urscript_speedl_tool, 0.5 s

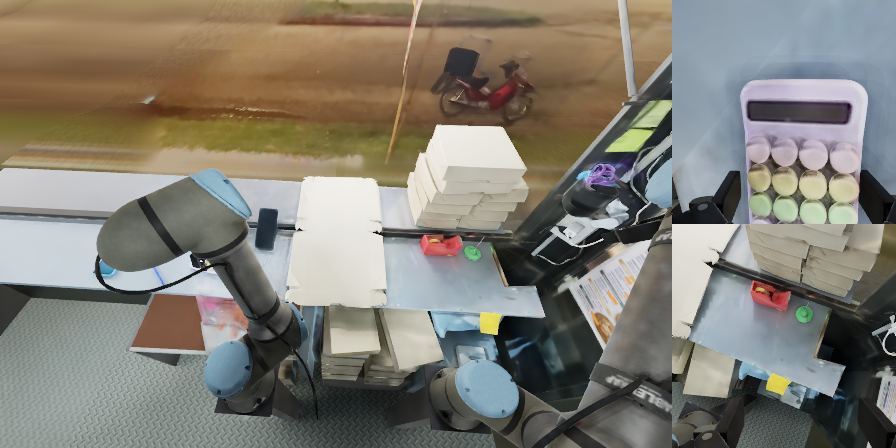R 580 436 325, -10 92 39, 95 -3 30, 87. L -492 931 549, -4 98 -20, 23 20 95, 88. Camera 948, 0 78 62, 100 0 0

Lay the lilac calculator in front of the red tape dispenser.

speedl(in_tool([0.000, 0.000, 0.000, 0.00, 0.00, 0.00]), a=5) # right
rq_move(1) # right
speedl(in_tool([0.000, -0.001, 0.015, -0.27, 0.00, 0.00]), a=5) # left
rq_move(0) # left
